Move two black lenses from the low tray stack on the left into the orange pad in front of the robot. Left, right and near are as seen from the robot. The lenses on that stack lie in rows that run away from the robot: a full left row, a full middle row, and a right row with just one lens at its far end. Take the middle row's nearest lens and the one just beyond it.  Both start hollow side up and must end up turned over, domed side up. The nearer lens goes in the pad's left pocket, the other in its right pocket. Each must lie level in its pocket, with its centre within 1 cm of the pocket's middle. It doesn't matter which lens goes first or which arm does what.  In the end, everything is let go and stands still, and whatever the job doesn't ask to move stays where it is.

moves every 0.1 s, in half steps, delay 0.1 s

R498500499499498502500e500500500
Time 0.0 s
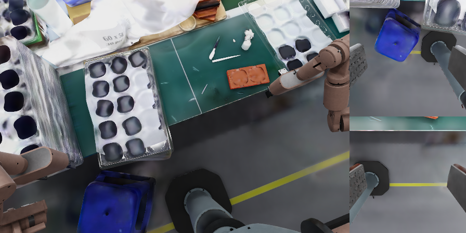C578 R605731325501600504593498536082e640697287 L412692247502600493593501536082e390660211

R486500498497492503500e496500501 L497504497
R472504495494484507500e491498502 L497504497
R460506493492476512500e491500502 L497502497
R449508490491468518500e487502501
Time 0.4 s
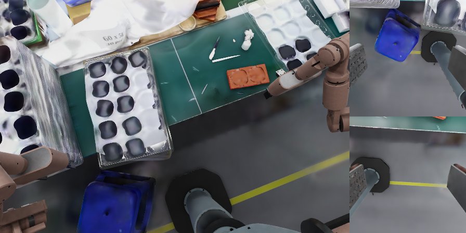C578 R603732325497600501590502543082e640698287 L412692247502600493593501536082e390660211

R440508486488464522500e484500500
R430508483487460525500e481500501
R422504481490456530500e479500501
R415498479490454535500e477500500
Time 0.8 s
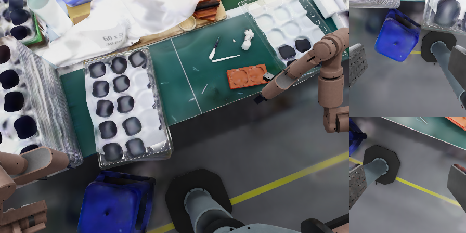C578 R590735321482598490571520567082e637698286 L412692247502600493593501536082e390660211

R407494477491454541500e475500499
R401486475492454545500e475500499
R401480475495456548500e473498499
R399470476498458553500e473500499
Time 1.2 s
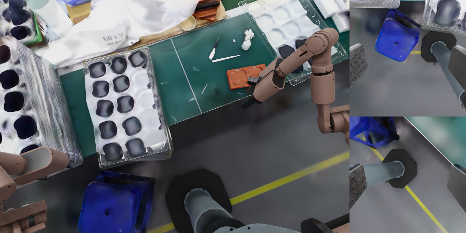C578 R571734317459587474533541585082e632699286 L412692247502600493593501536082e390660211

R398462478499462556500e473500499
R403456484501468558500e473498499
R406450489504474559500e472500496
R411444492504480559500e472500496
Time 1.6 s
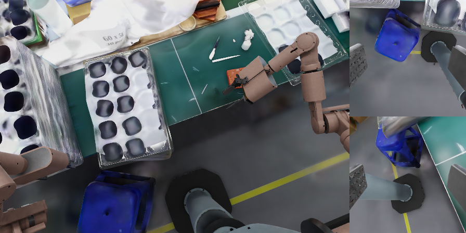C578 R550727313435565460490544589082e627699285 L412692247502600493593501536082e390660211

R419442499507484558500e474498497
R428440507507490556500e475496499
R434440513509496552500e476496498
R441444517508500548500e476498498
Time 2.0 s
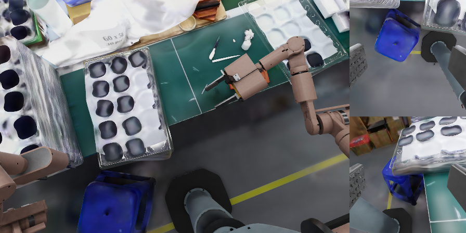C578 R534716314418537456465527589082e622699285 L412692247502600493593501536082e390660211

R451450520507502543500e478496498
R459454522506506537500e480498497
R467460522506508533500e485500496
R474468520505508528500e486498498
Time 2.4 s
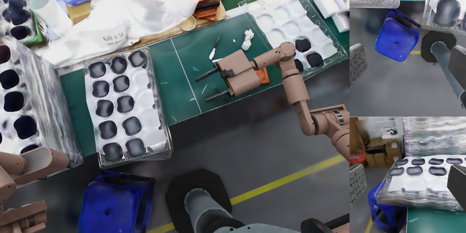C578 R525707319409513461462509592082e618699284 L412692247502600493593501536082e390660211

R479474517505506520500e488498499
R484478512503504513500e489496501
R490484508502502509500e494498500
R495490503e498498501
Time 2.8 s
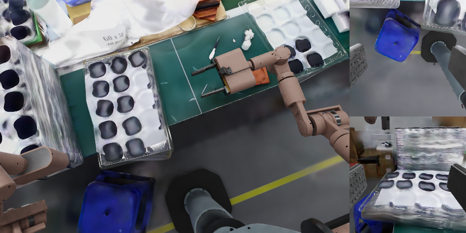C578 R522703322406502465465501594082e616699284 L412692247502600493593501536082e390660211

R498492499
R498492499
R498492499
R499492498
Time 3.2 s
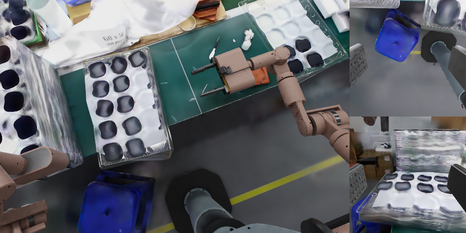C578 R522703322406501466466500594082e616698284 L412692247502600493593501536082e390660211

R499496498
hold
hold
L512514509e505506504
L543550533e522524517
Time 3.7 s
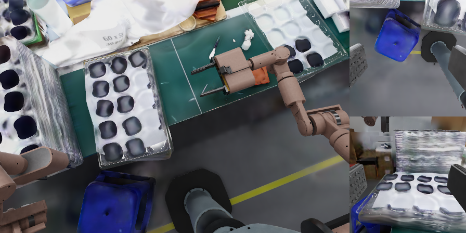C578 R521702322406501466466500594082e616698284 L412692247502600494593501536082e391661212

L580596557e542546528
L613632570499504502500e561560535
L637654569501510502500e575570537
L648656559506514502500e581574530
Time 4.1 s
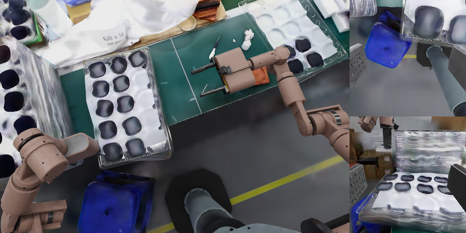C578 R521702322406501466466500594082e616698284 L430713260501600494594501535082e399670217

L646640544510516501500e577568521
L625610528509516498500e565554514
L579566513504512499500e542532507
L532524503e518514503
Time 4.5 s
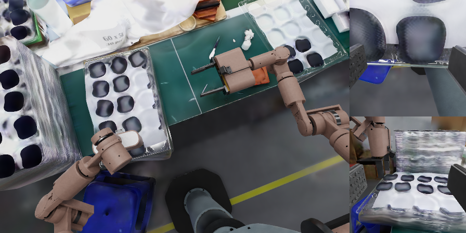C578 R521702322406501466466500594082e616698284 L457740269500600500597500525082e413682221

L508504500
hold
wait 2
L502512501
L502524501
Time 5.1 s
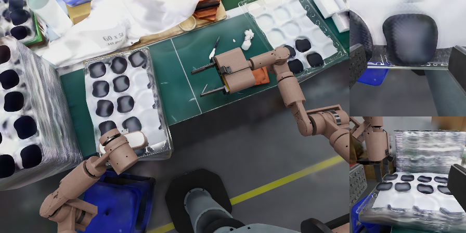C578 R521702322406501466466500594082e616698284 L459742269500600501597500524082e416684221

L502528501e525542486
L502530501e531548484
L508532500
L506526502501498498500
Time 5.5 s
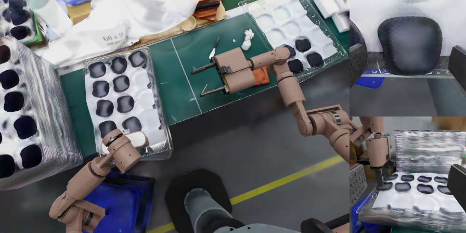C578 R521702322406501466466500594082e616698284 L460747270500600501597500524082e419690219

L502524501e520530487
L501528498e525534484
L505522497
L502514499
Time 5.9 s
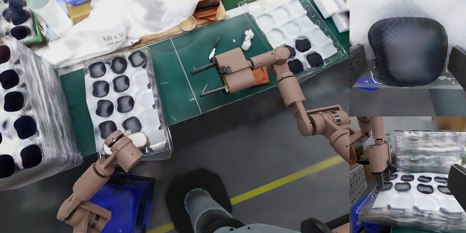C578 R521702322406501466466500594082e616698284 L460752270501600501597499525082e422695217

L500510500
L501506498500500500495e516514494
L501502498500500500495e516512496
L502502499500500500494
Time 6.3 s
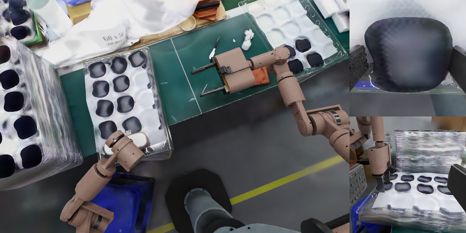C578 R521702322406501466466500594082e616698284 L460754270500600501597499525079e424697216

L500500500500500500494
L500500500500500500494
L500500500500500500494
L500500500500500500494
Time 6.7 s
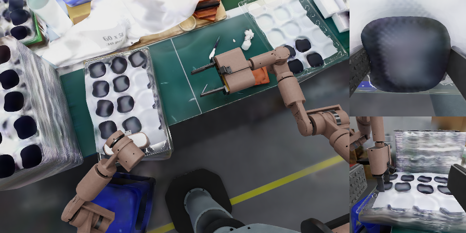C578 R521702322406501466466500594082e616698284 L460754270501600501597499525074e424697215

L500500500500500500495
L500500500500500500507
L500486500
L500472500501500496500
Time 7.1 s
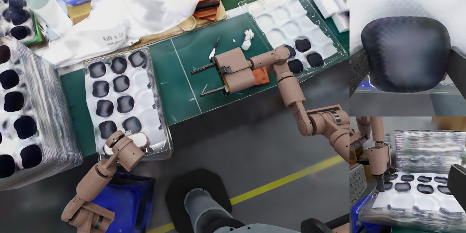C578 R521702322406501466466500594082e616698284 L460754270500600501597500525074e424697215

L515464514505500483500
L527462530509498474500
L538458542510496470500
L545454548511498466500
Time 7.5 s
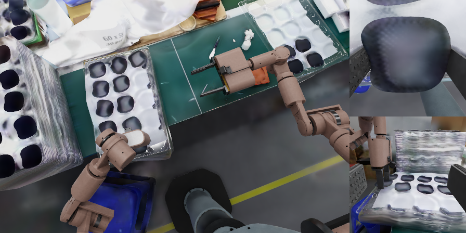C578 R521702322406501466466500594082e616698284 L465747274515599505596485525074e423696216

L548450551512498464500
L548450551510498463500
L548452551510498465500
L549452549511496466500
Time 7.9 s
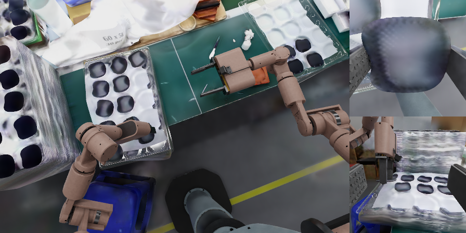C578 R521702322406501466466500594082e616698284 L475736284540591513588458523074e423695216

L551450549512496464500
L551452549510498463500
L551452549510498463500
L553450550510496463500
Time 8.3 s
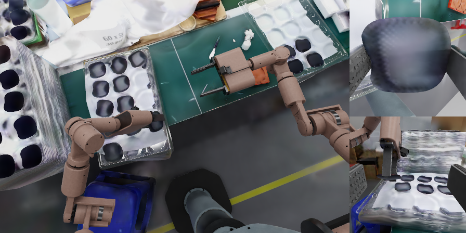C578 R521702322406501466466500594082e616698284 L485726295562576521573435520074e425696216

L553452548510496463500
L554452546512498464500
L552452545510498463500
L554452546510498463500e516496509
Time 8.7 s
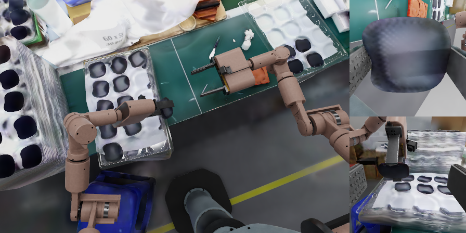C578 R521702322406501466466500594082e616698284 L496715305579554528553416514074e430696218

L554452546510498463500e516494511
L552450545510498465500
L553452541510498465500
L552454537510498463500
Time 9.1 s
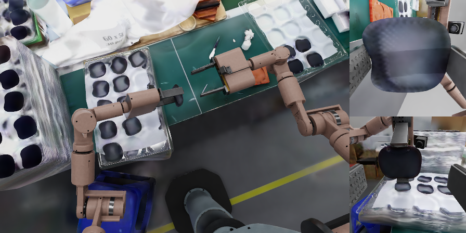C578 R521702322406501466466500594082e616698284 L507706315590529533529404507074e435696220

L544462529508498465500e520494510
L539468523507498467500e512492509
L527478516504498476500
L522482510500498484500
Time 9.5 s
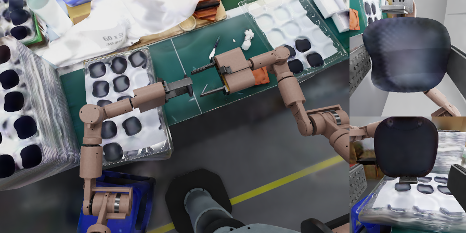C578 R521702322406501466466500594082e616698284 L516698321594505535505400500074e441694222

L513490506502500492500
L504496501e495496503
hold
hold
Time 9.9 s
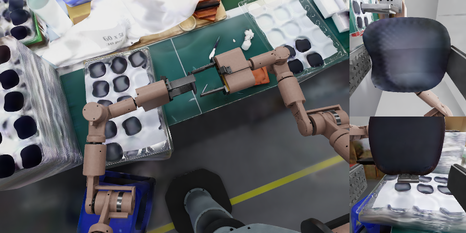C578 R521702322406501466466500594082e616698284 L519696322594499535499400499074e443693223

hold
hold
R491484495
R484468491
R484466491
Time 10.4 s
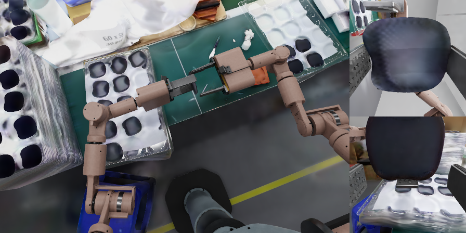C578 R520700322406501465465500594082e615699283 L519695321594499535499400499074e443693223

R486472492
R489482493
R493488496
R496494499500500500495
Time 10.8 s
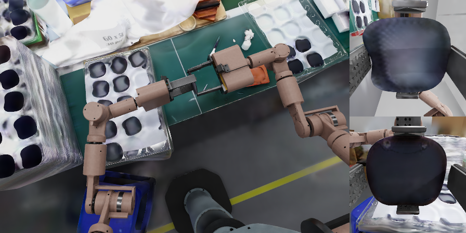C578 R517694320406501465465500594082e614699283 L519695321594499535499400499074e443693223

R498498499500500500495
R500500500498500499494
R500502500498500499494
R500500500500500500494
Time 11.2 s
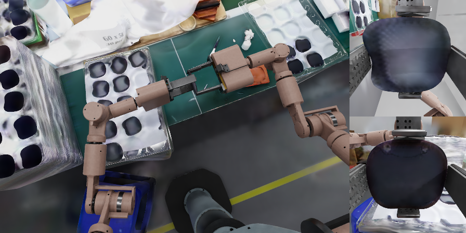C578 R517694320406501465465500594076e613699282 L519695322594499535499400499074e443693223

R500500500500500500495
R500500500500500500495
R500500500500500500507
hold
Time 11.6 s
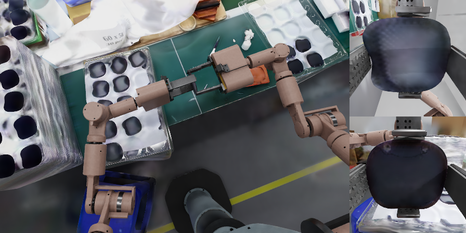C578 R517694320406501465465500594075e613699282 L519695322594499535499400499074e443693223

hold
hold
L500500500500500500514
L500502500500500500508
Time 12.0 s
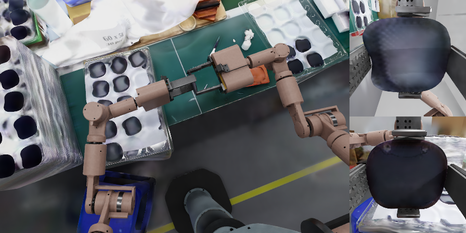C578 R517694320406501465465500594075e613699282 L519695322594499535499400499076e442693223

hold
hold
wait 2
R508494502 L492494498
R517490505 L483488493
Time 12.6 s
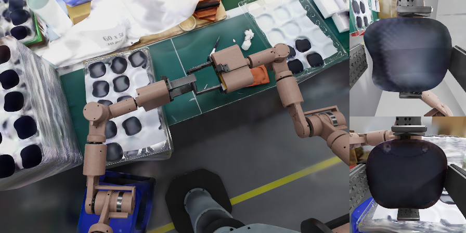C578 R517694320406501465465500594075e614699283 L519696322594499535499400499081e442693223

R528482510 L472482490
R534476513 L466478489
R520486510 L479490492e467504491
R507496504 L494500498e478500496
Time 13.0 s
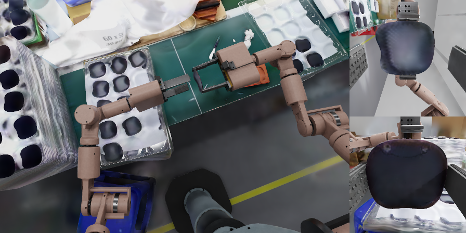C578 R522690322406500465465501594075e616699283 L514691320594499535499400499081e439694222

L496504499
hold
hold
hold
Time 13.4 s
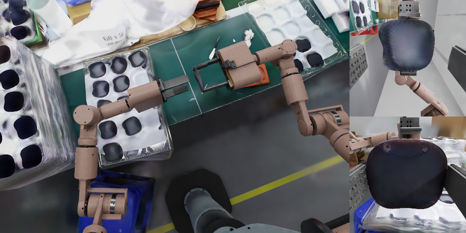C578 R522690322406501465465501594075e616698284 L513692320594499535499400499081e436694221

L504508495497502503500e498500499
L515528477494510515500e497494503
L520554456488518528500e493486509
L514580440483522541500e490480514
L499606429479524554500e487474517
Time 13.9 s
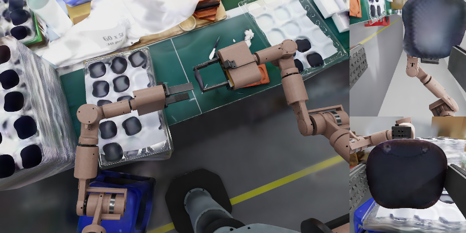C578 R522690322406501465465501594075e616698284 L516701313596515525514401506081e435692222

L470622428474522565500e488466522
L433626434471516575500e487462523
L395616444473508582500e487460523
L364598459477498585500e488460522
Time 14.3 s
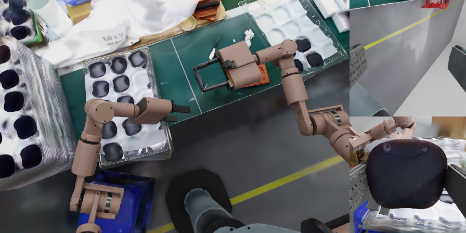C578 R522690322406501465465501594075e616698284 L507727298577563505561424521081e433686226

L343572474481490584500e488462520
L338542487489484578500e491464518
L348514496496482569500e492470514
L371494502499482558500e494472513
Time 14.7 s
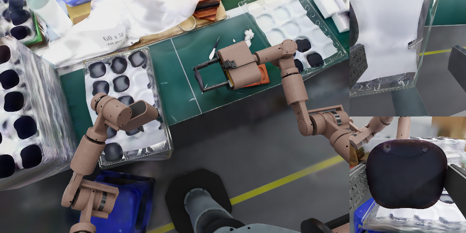C578 R522690322406501465465501594075e616698284 L475741292528596499589474536082e430679230

L403486507502484544500e497478510
L443488505503492526500e498488506
L479494501502498509500e499496502
L496498501
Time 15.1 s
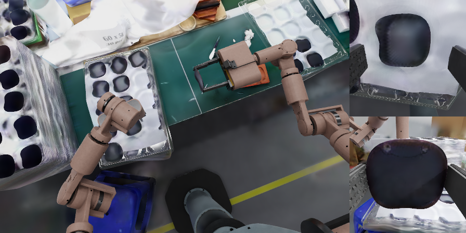C578 R522690322406501465465501594075e616698284 L458739293502600501589498545082e429676231

hold
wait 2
R496510499501500496500e500500500
R489536495500498484500e500492506
R482572489503494468500e503484513
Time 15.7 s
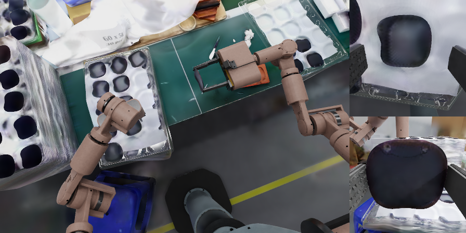C578 R522692321406503465465501594075e616698284 L457739293501600501589498545082e429675231

R484606489507492452500e504474522
R501634496509494438500e507466527
R526654509513496429500e509462529
R560664529519498424500e510456532
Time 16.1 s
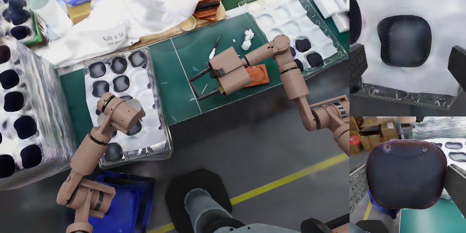C578 R521716320417540462463511592075e617693288 L457739293501600501589498545082e429675231

R597662547524500420500e512454530
R630644571528504421500e514452531
R654618590531506424500e515454527
R668586600534506428500e516454525
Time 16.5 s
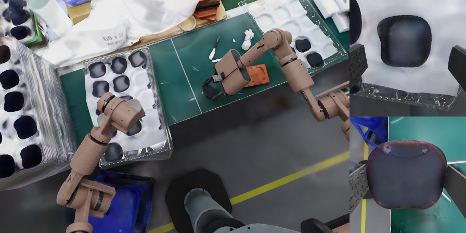C578 R543750331454585474473514595075e620683295 L457739293501600501589498545082e429675231

R661552600531506438500e515458521
R645526592528506450500e512464518
R613506572523504463500e509472513
R567500543512502478500e502482507
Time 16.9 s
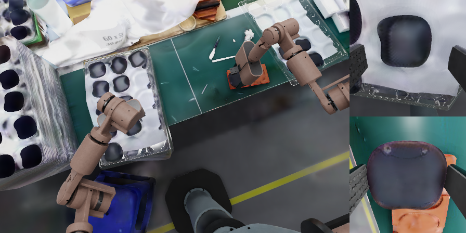C578 R574761350493600496481503598075e623676299 L457739293501600501589498545082e429675231

R524498517505502491500e497492503
R505498504
R499500502
hold
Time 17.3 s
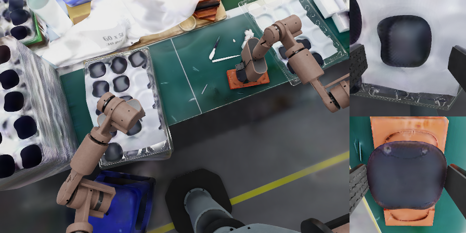C578 R581761354500600500482500598075e623674299 L457739293501600501589498545082e429675231

hold
hold
hold
R496510499 L500512500
R492520498 L498524499
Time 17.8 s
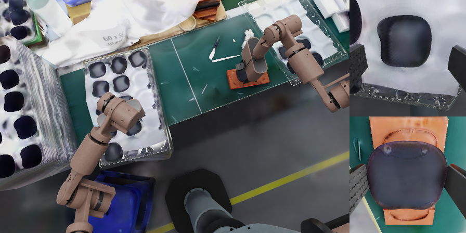C578 R581761355501600500483500599075e623674299 L457739293501600501589498545082e429676231

R490524497500498500500 L497528497
R490524499 L495530496
R490524497500498500500 L496530499498498499500
R490522497 L496526499
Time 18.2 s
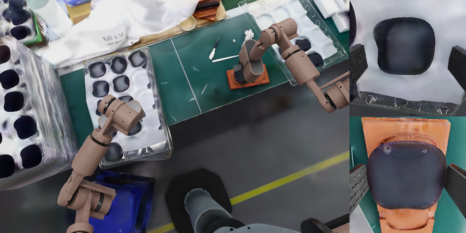C578 R579765355501600500482500598075e620674299 L457744293501600502589498545082e429678230

R494520498 L499526498
R498520499 L501528498
R500516500 L501522498
R501512498 L500514500
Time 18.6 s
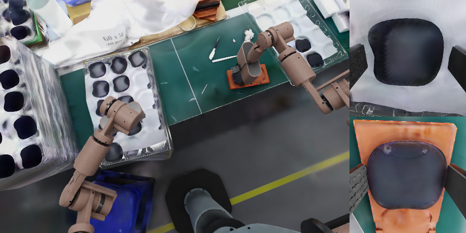C578 R578769355501600500481500598075e618675298 L456749293502600501589498546082e429680229

R499510498 L500510500
R500506500500498500514 L501506498500500500495
R500502500499498502507 L501502498500500500495
L500500500500500500494
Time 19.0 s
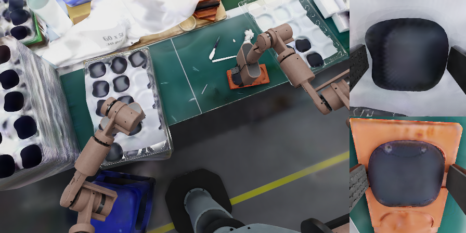C578 R578771355501600500480500598080e617675298 L456751293501600501589498546078e429681229

L500500500500500500494
L500500500500500500494
L500500500500500500494
L500500500500500500495
